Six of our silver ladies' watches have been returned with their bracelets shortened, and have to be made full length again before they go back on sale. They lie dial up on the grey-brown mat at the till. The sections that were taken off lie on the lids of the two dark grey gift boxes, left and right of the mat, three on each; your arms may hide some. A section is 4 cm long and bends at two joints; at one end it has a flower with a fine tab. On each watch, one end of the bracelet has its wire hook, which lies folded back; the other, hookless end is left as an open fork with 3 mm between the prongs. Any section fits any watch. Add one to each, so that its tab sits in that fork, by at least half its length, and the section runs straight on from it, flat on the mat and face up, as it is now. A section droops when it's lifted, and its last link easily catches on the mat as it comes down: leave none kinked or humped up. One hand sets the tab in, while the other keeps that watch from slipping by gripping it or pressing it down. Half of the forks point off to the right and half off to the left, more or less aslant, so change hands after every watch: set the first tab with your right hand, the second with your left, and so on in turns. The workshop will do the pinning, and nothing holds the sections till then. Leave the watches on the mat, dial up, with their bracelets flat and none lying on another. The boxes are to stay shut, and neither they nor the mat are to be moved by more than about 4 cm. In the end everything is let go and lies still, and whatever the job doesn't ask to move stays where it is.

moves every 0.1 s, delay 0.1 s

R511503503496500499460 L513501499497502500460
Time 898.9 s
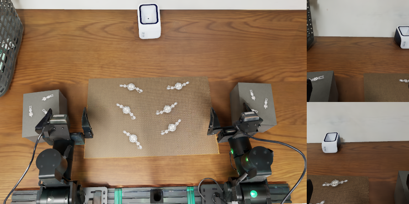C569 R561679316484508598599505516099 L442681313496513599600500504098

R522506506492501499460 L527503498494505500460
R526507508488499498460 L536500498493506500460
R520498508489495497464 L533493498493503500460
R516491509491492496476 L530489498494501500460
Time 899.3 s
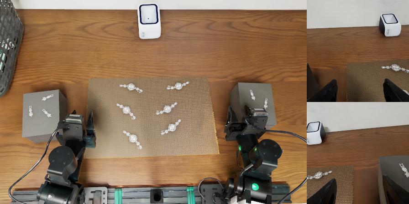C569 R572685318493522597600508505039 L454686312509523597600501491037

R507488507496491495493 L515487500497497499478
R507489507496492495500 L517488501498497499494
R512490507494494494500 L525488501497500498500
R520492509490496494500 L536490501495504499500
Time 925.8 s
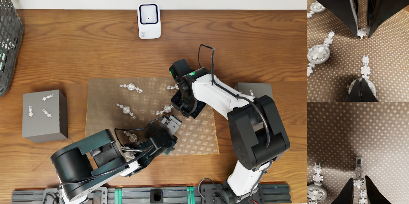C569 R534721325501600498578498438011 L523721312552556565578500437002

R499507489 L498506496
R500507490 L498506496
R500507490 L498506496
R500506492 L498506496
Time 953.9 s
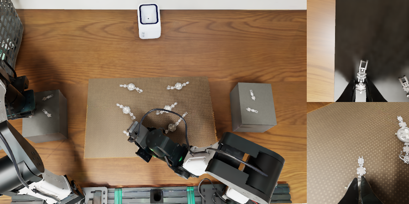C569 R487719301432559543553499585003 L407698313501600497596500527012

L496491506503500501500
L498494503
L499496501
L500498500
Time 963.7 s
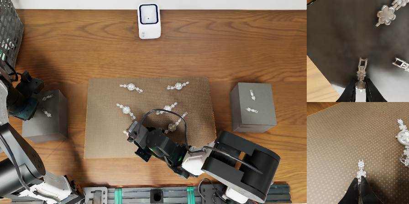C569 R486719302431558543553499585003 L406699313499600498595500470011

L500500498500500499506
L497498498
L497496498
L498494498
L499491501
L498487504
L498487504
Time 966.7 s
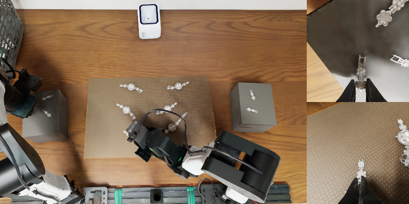C569 R486719302431558543553499585003 L406696314500600498595499469011

R505504497 L513477504501493501500
R506506496499501498500 L525484507501486502500
R506507496 L538493507500479502500
R505507496 L544498507499475502500
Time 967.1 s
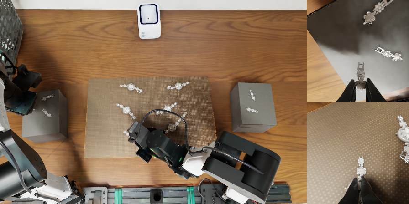C569 R487720301431559543553499585003 L411689314500600499597500475011

R504507497 L532501502498478501500
R504508497 L533505498497476501500
R505511497 L537508497496474501500
R505512497 L532508496496479501500
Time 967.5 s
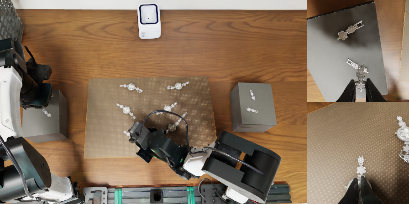C569 R487720301430557544553500585003 L424687318499600500600501496011

R506515496498500497500 L532509496496477501500
R507515496498500497500 L536510496496474502500
R506515496498500497500 L530509495496479502500
R505514496498500497500 L529514495496477502500
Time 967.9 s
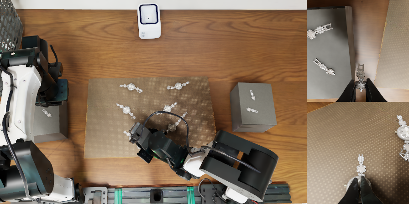C569 R488720301430557544553500585003 L434688319500600500599500512011

R506514496498500497500 L530520495495474502500
R506514496498500496500 L536529495495472502500
R506514495498500496500 L535536497495470503500
R506514495498500496500 L523532495494476502500
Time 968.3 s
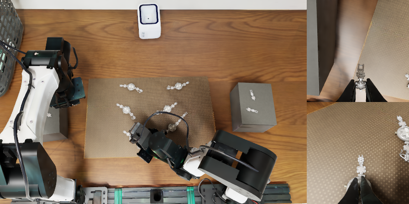C569 R488720301430556544553500585003 L444691320500600499594501533011

R506513496498500496500 L522535494494476502500
R507513496498500496500 L524538495494475503500
R507513496498500496500 L521534493494480503500
R507512495498500496500 L522537492493478503500
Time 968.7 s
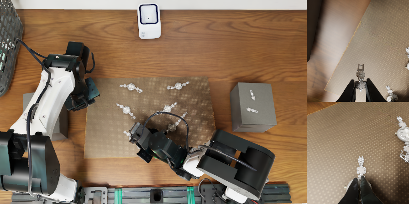C569 R487720301429555544553500585003 L452698321499600499585501552011

R507512495497500495500 L525538494494476503500
R507512496497500495500 L521534492494480502500
R506511496498500496500 L516535487493484502500
R506511496498500496500 L514535487495486503500
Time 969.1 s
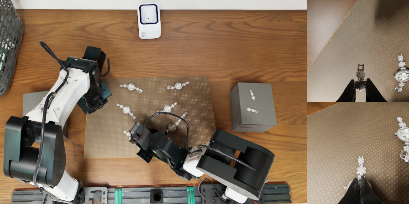C569 R487720301429555544553500585003 L460705323500600497574502567011

R506511496498500496500 L515537483494491503500
R507512496498500496500 L513537479494494503500
R507512496498500496500 L511531477494496503500
R507513495497500495500 L512527477494497504500
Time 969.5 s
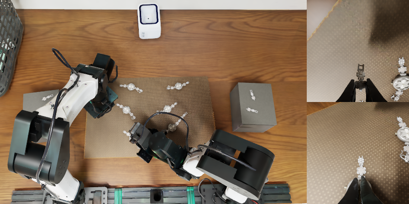C569 R487720301429555544553500585003 L464712321500600497569502572011

R507512495497500495500 L511523478495496504500
R506511496498500496500 L510522479496495503500
R506511496498500496500 L508520479496494503500
R507511496498500496500 L507518480497493503500
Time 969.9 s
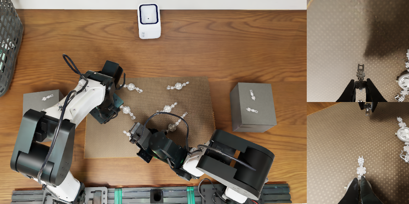C569 R487720301429555544553500585003 L469717317500600496567503574011

R507512496498500495500 L508516481498492503500
R507512496497500495500 L508514482498492503500
R507512496498500496500 L508512483499492503500
R506511496498500496500 L507511484499492502500
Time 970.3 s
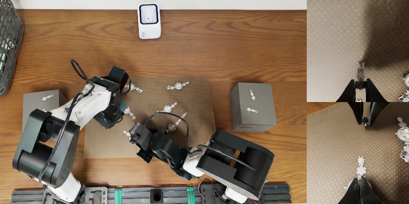C569 R487720301429555544553500585003 L472719315500600496563503578011

R507512495498500495500 L503509486499494502500
R507512496498500495500 L503507487500495502500
R507511496498500496500 L504507487501495502500
R507511497498500496500 L504507487500496502500
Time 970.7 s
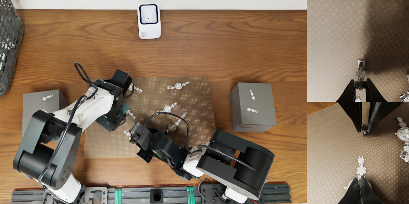C569 R487720301429555544553500585003 L474720313500600497559502581011

R507512496498500496500 L503508487500495502500
R507512495497500495500 L504508487500495502500
R507512495497500495500 L503508487500495502500
R506511496498500496500 L501507489499496502500
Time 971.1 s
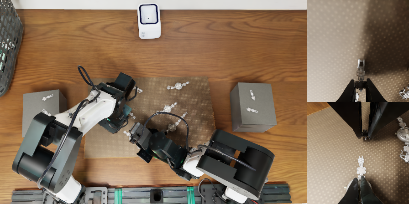C569 R487720301429555544553500585003 L476720312501600499555501583011

R506511496498500496500 L499507490499497502500
R506511496498500496500 L498507491
R507512496498500496500 L498507490
R506511496498500496500 L498507491
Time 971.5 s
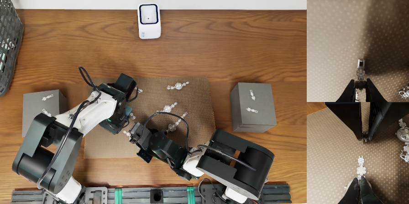C569 R487720301429555544553500585003 L476720311501600499553501585011

R506511496498500496500 L498505492
R506511496498500496500 L498504495
R507511497498500496500 L497503497
R507511497498500496500
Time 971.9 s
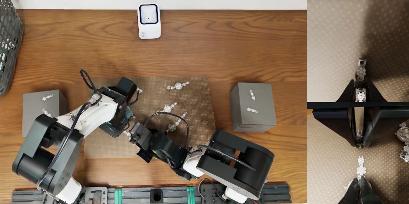C569 R487720301429555544553500585003 L476722309500600497553502585011

R506511496498500496500
R506511496498500496500
R506511496498500496500
R506511496498500496500
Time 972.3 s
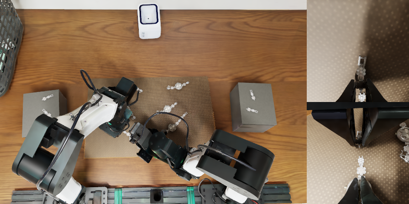C569 R487720301429555544553500585003 L476722309500600498553502585011

R506511496498500496500
R507511497498500496500
R506511497498500496500 L503501498
R506511496498500496500 L506502497
R506511496498500496500 L507502496
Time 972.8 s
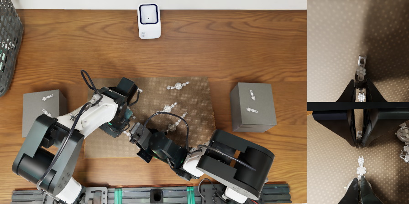C569 R487720301429555544553500585003 L476722309499600498553502585011

R506511496498500496500 L507503495
R506511497498500496500 L505503495
R506511497498500496500 L503503497
R506511496498500496500 L501503499
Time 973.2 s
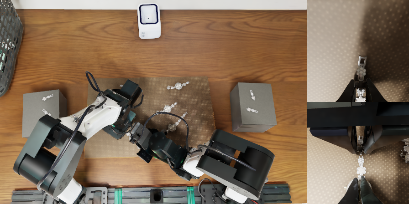C569 R487720301429555544553500585003 L479722308500600499554501584011

R506511496498500496500 L500503499
R506511496498500496500 L500503499
R507511497498500496500 L500503499
R506511497498500496500 L500503499
R506511496498500496500 L500502499
R506511496498500496500 L500502499
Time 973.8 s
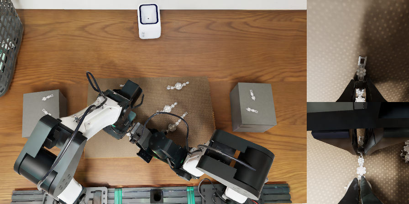C569 R487720301429555544553500585003 L479722308500600499553501585011

R506511496498500496500
R506511497498500496500
R507511497498500496500
R506511496498500496500
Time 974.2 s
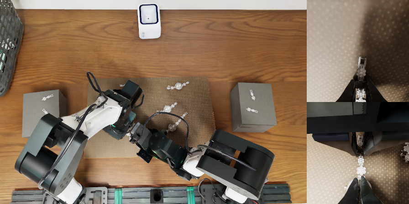C569 R487720301429555544553500585003 L479723308499600498553502585011

R506511496498500496500
R506511496498500496500
R506511497498500496500 L501501499501501500500
R506511497498500496500 L501502498
R506511496498500496500 L500502498
R506511496498500496500 L499502499501500500500
R506511496498500496500 L499502499
R507511497498500496500 L499502498
R507511497498500496500 L499502498
R506511496498500496500 L499501498
R506511496498500496500 L499501498
R506511496498500496500 L499501498
R506511496498500496500 L499501498
R506511496498500496500 L499501498
R507511497498500496500 L498500500
R507511497498500496500 L496499502
R506511496498500496500 L493498504500500500500
R506511496498500496500 L491496505
R506511496498500496500 L488495507498500500500
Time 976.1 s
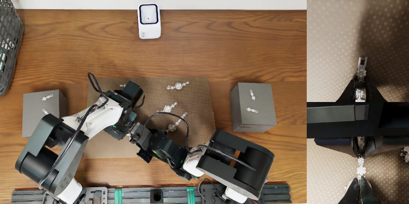C569 R487720301429555544553500585003 L479723308499600499554501584011

R506511496498500496500 L486494510498501501500
R506511496498500496500 L486493511
R507511497498500496500 L493493511
R507511497498500496500 L493493511500502500500
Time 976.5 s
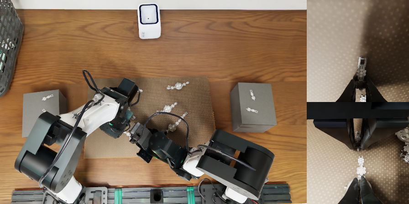C569 R487720301429555544553500585003 L476723308499600496553504585011

R506511496498500496500 L492492511
R506511496498500496500 L491492512499501500500
R506511496498500496500 L490492511
R506511496498500496500 L493494510
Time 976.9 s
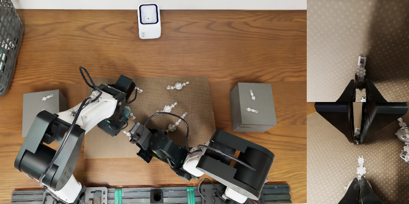C569 R487720301429555544553500585003 L474722310498600494553506584011

R506511496498500496500 L496494508
R506511497498500496500 L498495508
R507511497498500496500 L498495508
R506511496498500496500 L498495507
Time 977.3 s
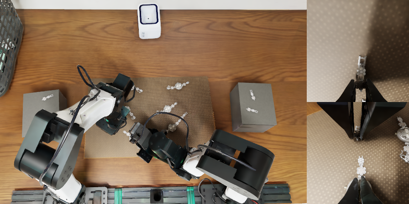C569 R487720301429555544553500585003 L473722310498600494554507584011

R506511496498500496500 L497495507
R506511496498500496500 L498496506
R506511497498500496500 L499497504
R507511497498500496500 L500498501
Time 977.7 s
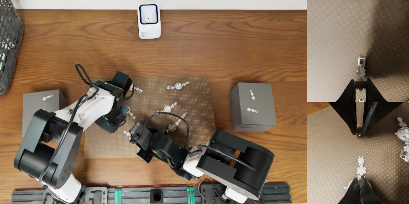C569 R487720301429555544553500585003 L473721312498600494554506584011

R506511496498500496500
R506511496498500496500
R506511496498500496500
R506511497498500496500 L502503499
R506511497498500496500 L505506497501500500500
R506511496498500496500 L508506495502500500500
R506511496498500496500 L508506492
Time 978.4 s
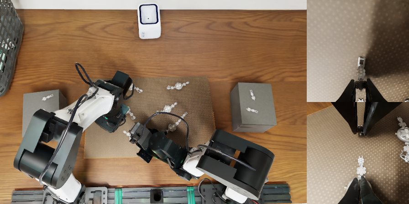C569 R487720301429555544553500585003 L473720312498600495555505584011

R506511496498500496500 L508507489501499500500
R506511497498500496500 L508507488
R507511497498500496500 L508506488501499500500
R506511497498500496500 L508504488
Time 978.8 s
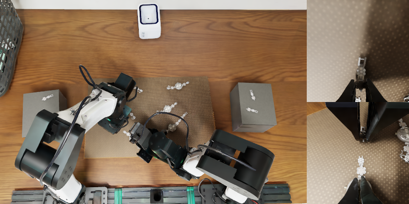C569 R487720301429555544553500585003 L475722311499600496555504583011

R506511496498500496500 L506503489
R506511496498500496500 L504502492
R506511496498500496500 L502502493
R506511496498500496500 L502501494
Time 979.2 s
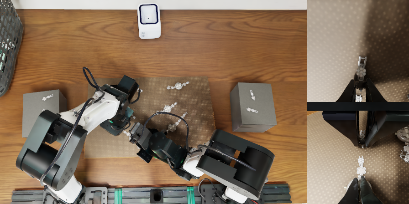C569 R487720301429555544553500585003 L476722310499600496555504584011

R506511496498500496500 L502501493
R507511497498500496500 L502501493
R506511497498500496500 L501501495
R506511496498500496500 L501500498
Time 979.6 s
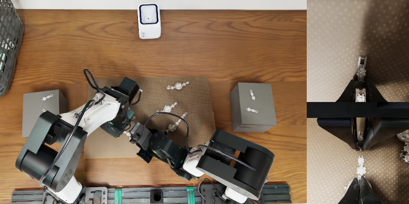C569 R487720301429555544553500585003 L477723309499600496555504584011

R506511496498500496500
R506511496498500496500
R506511496498500496500
R506511497498500496500
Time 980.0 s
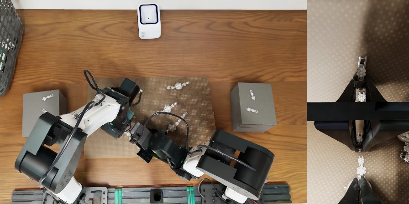C569 R487720301429555544553500585003 L477723308499600497554503584011

R507511497498500496500
R506511496498500496500 L502500499501500500500
R506511496498500496500 L505500497
R506511496498500496500 L505500497
R507511497498500496500 L503500498
R507511497498500496500
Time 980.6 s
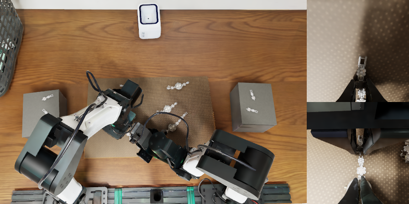C569 R487720301429555544553500585003 L478723308499600498555503584011

R506511496498500496500
R506511495498500496500
R506511496498500496500
R507511497498500496500
R506511497498500496500
R506511496498500496500
R506511496498500496500
R506511496498500496500
R506511496498500496500 L500501500501500499500
R506511497498500496500
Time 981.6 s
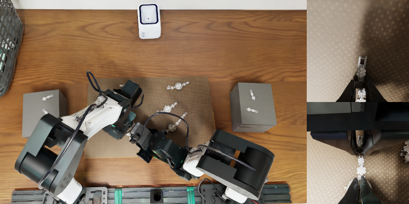C569 R487720301429555544553500585003 L479723308499600498554502584011

R507511497498500496500
R506511496498500496500
R506511496498500496500
R506511496498500496500
R506511497498500496500
R506511497498500496500
R506511496498500496500
R506511496498500496500
R506511496498500496500
R506511497498500496500
R507511497498500496500 L501501500
R506511497498500496500 L501502499
R506511496498500496500 L501502499501500500500
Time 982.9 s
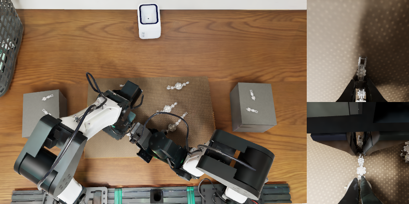C569 R487720301429555544553500585003 L479723308500600499554501584011

R506511496498500496500 L501502499
R506511496498500496500
R506511496498500496500
R506511496498500496500
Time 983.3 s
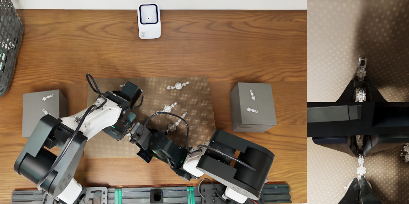C569 R487720301429555544553500585003 L479724308500600499554500584011

R507511497498500496500
R507511497498500496500
R506511496498500496500
R506511496498500496500
R506511496498500496500
R506511496498500496500 L500500500500500500533
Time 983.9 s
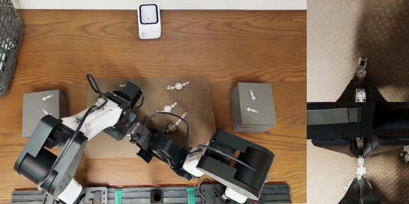C569 R487720301429555544553500585003 L479724307500600500554500584011

R506511496498500496500 L500500500500500500533
R505508498498500496500 L500498501500500500517
R504505498498500496500 L500497500
R502502499498500496500 L500493501
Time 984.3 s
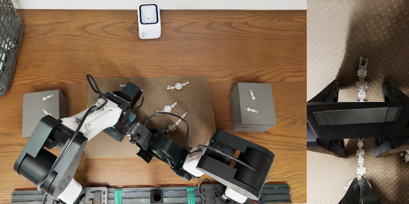C569 R487720301429555544553500585003 L479723307500600500554500584043

R501500500498500497500 L500490502
R498493501 L499485503
R494486502 L500481506500500500500
R494486503 L501484508
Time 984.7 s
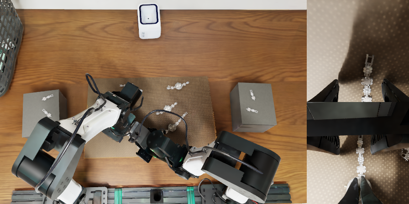C569 R488720301432560543553500585003 L478722306499600498554502584043

R493487503 L503488510
R493488503502500503500 L501492508
R493488504502500503500 L501493508
R493488504502500503500 L501493508
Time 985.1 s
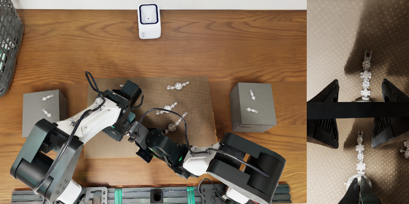C569 R488721301433562542553500585003 L478720306499600498554502584043

R493488504502500503500 L501493507
R493488503502500503500 L501495506
R493489504502500504500 L500497504
R493489504503500504500 L499499502
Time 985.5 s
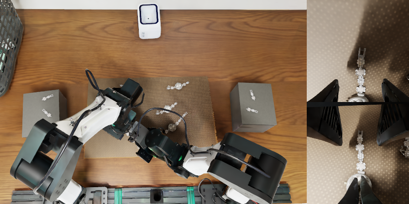C569 R488720301434563542553500585003 L479718308499600499554501584043

R494490504502500504500
R495492503502500503500
R497494502
R498496501
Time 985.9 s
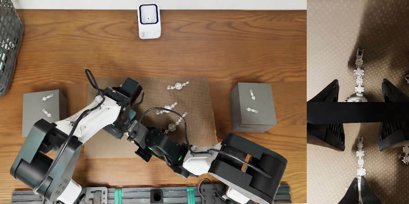C569 R487718301432560543553500585003 L479718308500600499555501584043

hold
hold
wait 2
R504488498 L499498501
R508475497 L497495502
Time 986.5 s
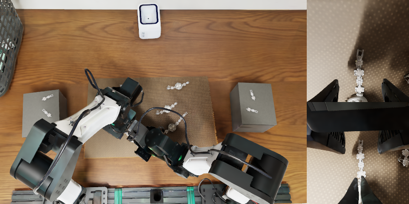C569 R487718301432560543553500585003 L479718308500600499554501584043

R519470501499501498500 L497493503500503500500
R528475506498502497500 L498491505501506499500
R534480510497502496500 L498491505501508499500
R523488506498499497500 L499494503501507500500
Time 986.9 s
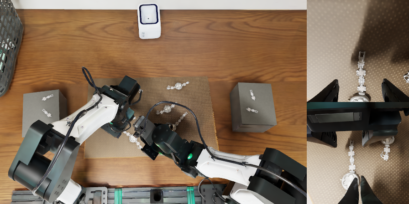C569 R494709302436563544557500582003 L477716308499600499556502583043

R522490504497499495520 L500494504501510500462
R528492504494500491520 L499493504502513501462
R534487508494501490510 L498491506503516502484
R521485508497500495500 L498492505502513502500
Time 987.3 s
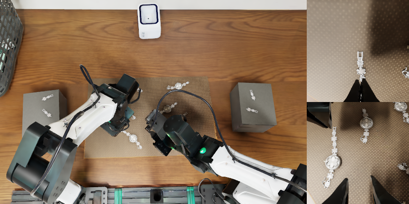C569 R506705305444571543561500579022 L477715309499600499564501577002

R521486508497499495500 L501493506503514502500
R528490506493500492500 L504493507503515502500
R534487509492501491500 L505492507504517503500
R520487507496499495500 L505494506503513502500
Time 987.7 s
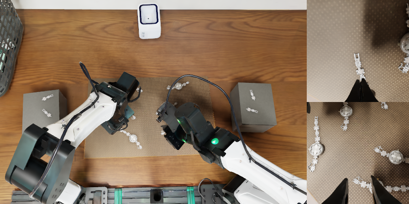C569 R516701308454579540566500576022 L476712311497600502574501568001

R520489507496499495500 L508496504503514503500
R528492505493500493500 L513497503504516503500
R535489509492502492500 L516497504505519503500
R522491508495500495500 L512498503504514503500
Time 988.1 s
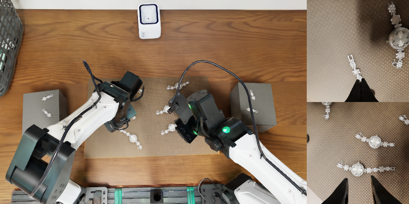C569 R527697310463585537570500572022 L478711312495600505582501557001

R522494508494499495500 L513498505504514503500
R529500506491501493500 L515498507506515503500
R537499508489502491500 L519498507507518503500
R524500506493500494500 L514499505505514502500
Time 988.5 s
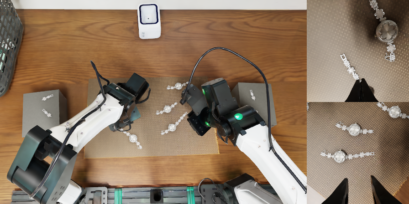C569 R537693313472590533574499567022 L480710312494599510589501545001

R524500507493500495500 L514499506505514502500
R530501506490502494500 L516499507506515502500
R538500510489504493500 L520499507508517502500
R525501507492501495500 L515499505506513502500
